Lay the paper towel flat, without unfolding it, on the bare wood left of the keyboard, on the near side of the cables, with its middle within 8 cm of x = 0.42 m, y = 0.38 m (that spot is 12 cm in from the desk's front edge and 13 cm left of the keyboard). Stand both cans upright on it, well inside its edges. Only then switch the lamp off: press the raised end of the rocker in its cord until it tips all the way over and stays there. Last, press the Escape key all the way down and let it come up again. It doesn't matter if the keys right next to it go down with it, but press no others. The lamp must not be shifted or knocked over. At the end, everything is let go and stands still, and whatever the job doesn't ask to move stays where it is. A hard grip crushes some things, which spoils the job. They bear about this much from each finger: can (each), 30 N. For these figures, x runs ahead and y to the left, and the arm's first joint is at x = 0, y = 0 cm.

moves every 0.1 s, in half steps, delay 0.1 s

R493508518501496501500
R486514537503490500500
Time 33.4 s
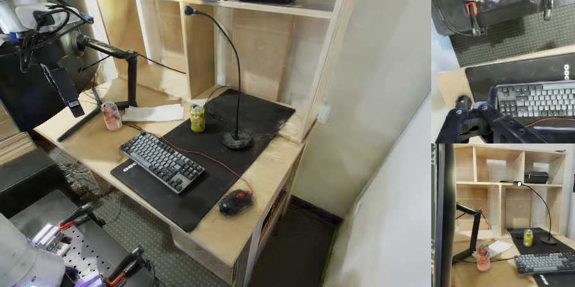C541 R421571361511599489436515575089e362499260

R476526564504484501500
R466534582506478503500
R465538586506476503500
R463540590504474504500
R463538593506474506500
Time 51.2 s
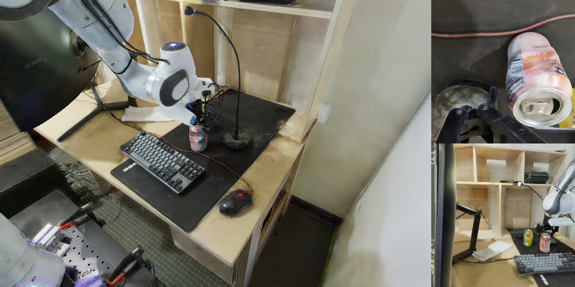C541 R485634428514597520419500558088e427501338

hold
R497498497
R497498497
R497498497
R497498497
R497498497
R497498497
R497498497
R497498497
R497498497
R497498497
R497498497
R497498497
R497498497
R497498497
R497498497
R497498497
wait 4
R497480494
R494462492
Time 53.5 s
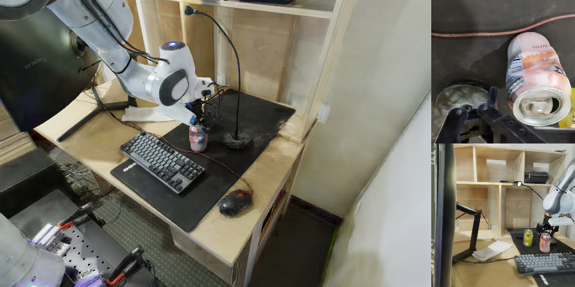C541 R485633428514597520419500558088e426499336

R489426483
R483396477
R460398489497486500500
R439414504493470501500
R424454525492456503500
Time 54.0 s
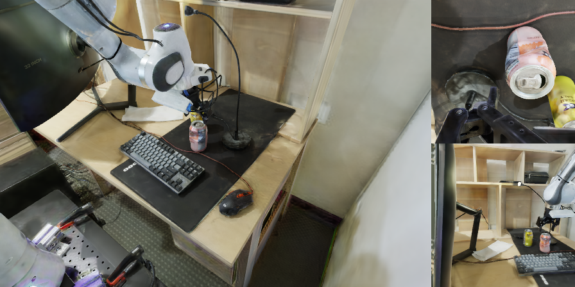C541 R481618427515597519416502554088e421495331

R419490541492450503500
R424516551490446504500
R431526555490444504500
R436530564489444503500
R439530572490442501500
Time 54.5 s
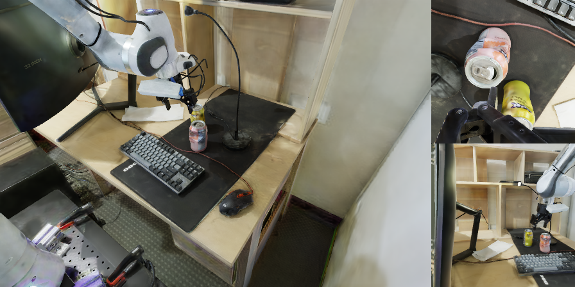C541 R465616433509598516404504526088e417493331

R442532578490442501500
R443532579490442501500
R443532579489442503500
R443532579489442503500
R443532582489442503500
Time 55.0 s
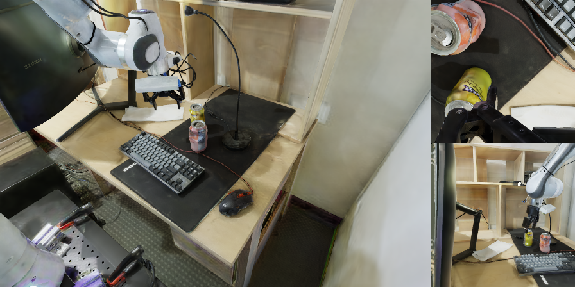C541 R453619441505599511400505495088e418496336

R443534582490442501500
R441534582490442501500
R441536582492442503500
R459530566493458504500
R465528564493462504500
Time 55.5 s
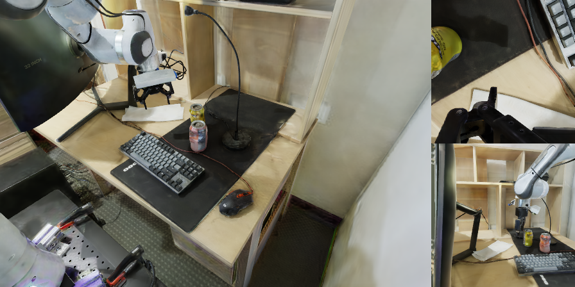C541 R441622451502600506407504463088e420501343

R472526559494464503500
R472526557494466503500
R477524548497474503500
R480524545497478503500
R483522542497480503500
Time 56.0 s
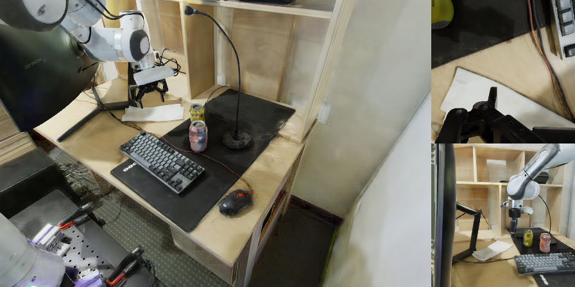C541 R435624457501600503415503447088e420505349

R483520540497480503500
R484520538497480503500
R486520537497484503500
R487520535497484503500
R487520535497484503500
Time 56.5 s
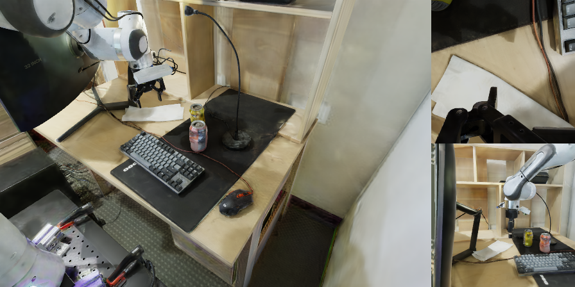C541 R431625460501600501420501440088e420508351

R487520535497484503500
R491518531497488503500
R494518528500492503500
R499516524500494503500
R500516523500494503500
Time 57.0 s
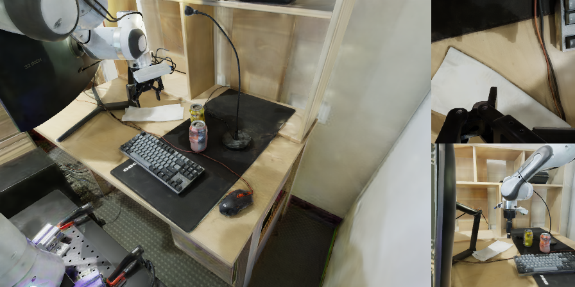C541 R430626461501600500423501437088e420510353

R500516523500494503500
R499516521500494503500
R500514520
R500512514
R501506510
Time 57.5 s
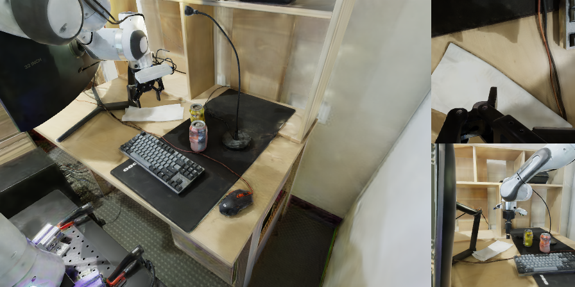C541 R430627463500600500424500435088e421511354

R501500504
R503496500
R503494497
R501496496
R501496493
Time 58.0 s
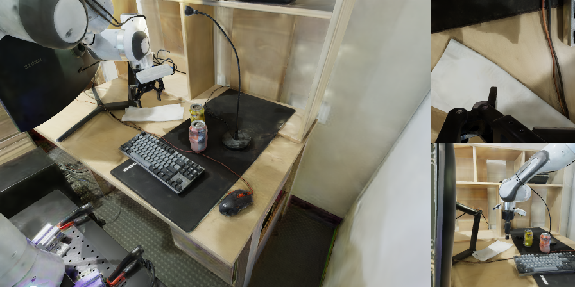C541 R430628465500600500424500434088e421513356

R501498493
R500496494
R500496494
R500496494
R500496494
R500496494
R500498494
R499498493
R497500494
R497500497
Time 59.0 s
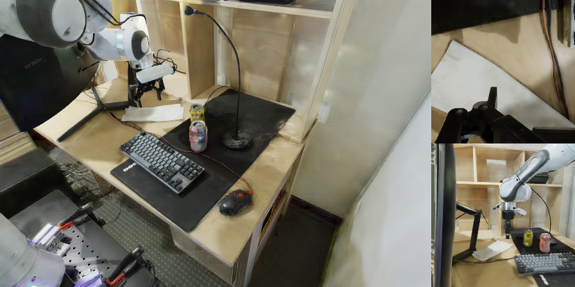C541 R430628464500600500425500434088e421512355

hold
hold
hold
hold
R499506504501494501460
R497510508501486501460
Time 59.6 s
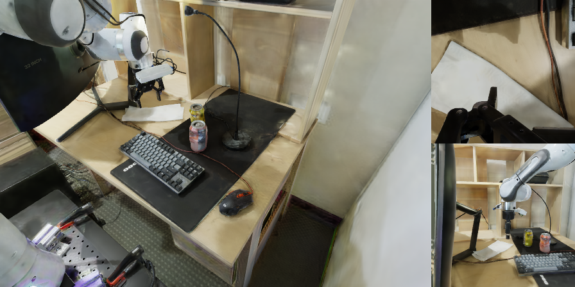C541 R430628464500600499425500434086e421512355

R494518514501474501463
R493526521501464501473
R490536527501454501483
R490544533501450501493
R490548541501446501500
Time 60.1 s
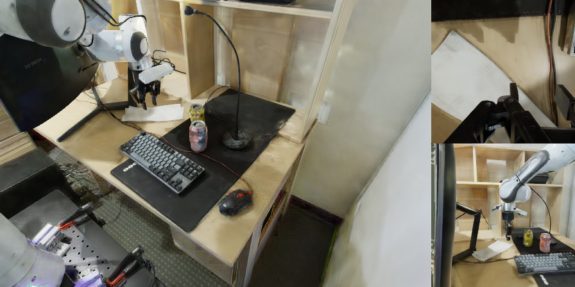C541 R429630463501600499440500420048e421514356

R489548548503446503500
R490548552503444503500
R490548552503444506500
R491546551501444504500
R491546551501446504500
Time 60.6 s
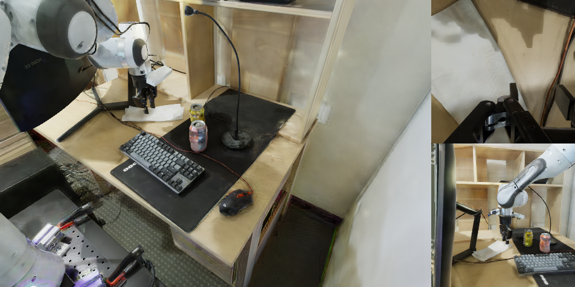C541 R427637467502600499470500404048e423519360

R491544548501448504500
R490544547501448504500
R491544542500454506500
R494542540500460506500
R496548535501470504500
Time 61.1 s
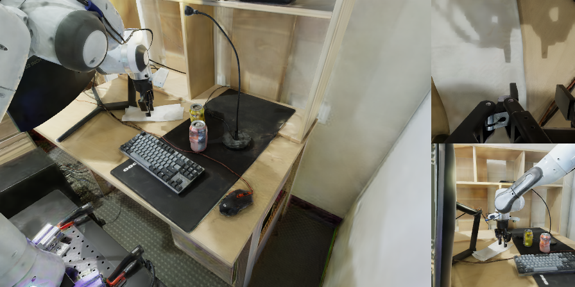C541 R425642471502600500498500400048e424525363

R499554533501478504500
R499560527501486504500
R499562527501490504500
R501560527503494503500
R503556528503496503500
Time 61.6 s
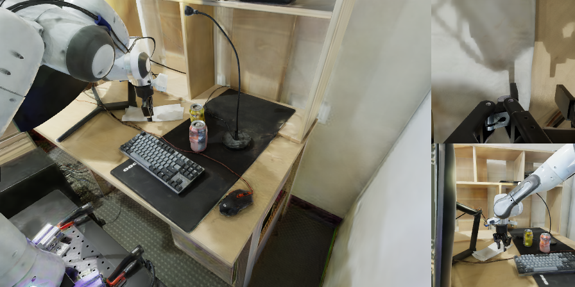C541 R425651472501600498510498401048e425531366

R504542530
R504530530506498503500
R504520530507500501500
R506514528507500501500
R506514525
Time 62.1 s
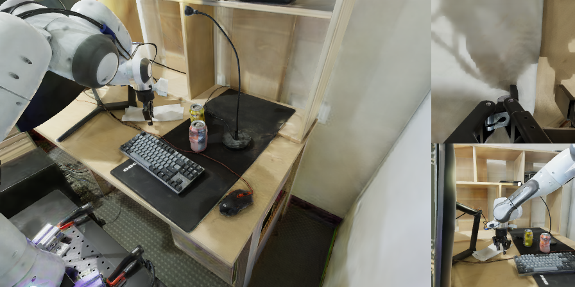C541 R424654472501600497511497401048e425534367

R506514520
R504514518504500501460
R501512513501500501460
R501508510501500501460
R500510503500500500464
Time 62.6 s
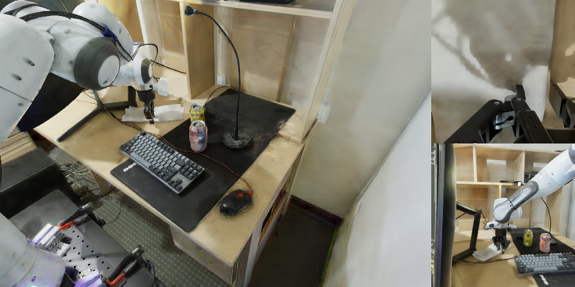C541 R425655475501600500511500401026e425536368

R501512499499498501474
R500512497499498501484
R499512496499500501491
R499510496499500501491
R499510496499500501491
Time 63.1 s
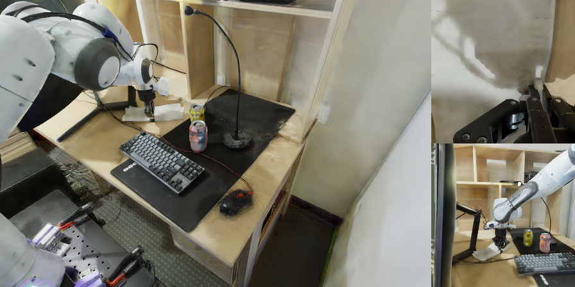C541 R425655475501600500512500401009e425535368

R499510496
R499510496
R499510496
R499510496
R499490496
R499468496
R497442497
R499416496
R496390496
R494374494
R494364492
R496360490
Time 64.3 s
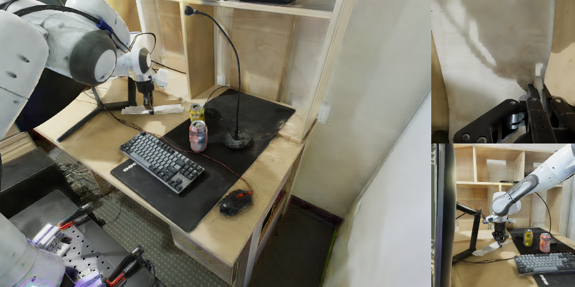C541 R425642478502600501512501401009e424531366

R494368489
R493376487497502506491
R492400486497500506491
R492420483497500506491
R490446482496500504491
